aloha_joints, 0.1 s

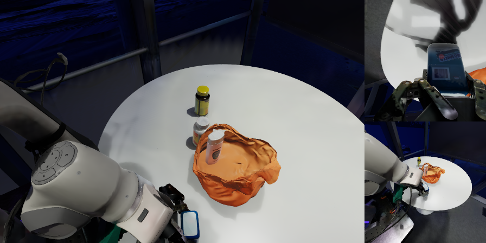R joints -27 -5 -7 -170 -5 198 3, 393 -239 62, 51 -28 -81, 50 87 1, 61. Camera 268 -398 617, 37 58 -72, 84 -54 0
[-0.467, -0.088, -0.119, -2.969, -0.087, 3.454, 0.053, 0.70]

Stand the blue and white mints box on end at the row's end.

[-0.473, -0.045, -0.115, -2.949, -0.090, 3.467, 0.043, 0.24]
